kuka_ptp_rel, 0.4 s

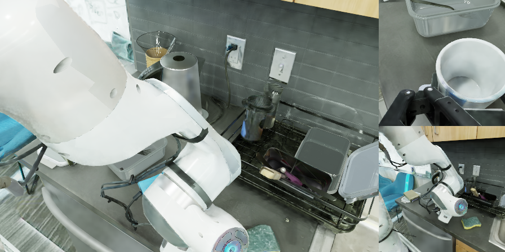R joints -18 -1 -16 -157 72 123 27, 380 -50 56, 43 69 -58, 85 -53 1, 74. Camera 14 -340 695, 64 38 -66, 51 -86 0

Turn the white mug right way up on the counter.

PTP_REL {A1 0.15, A2 -0.04, A3 -0.12, A4 -0.02, A5 -0.04, A6 0.03, A7 0.05}
GRIP(39.3)
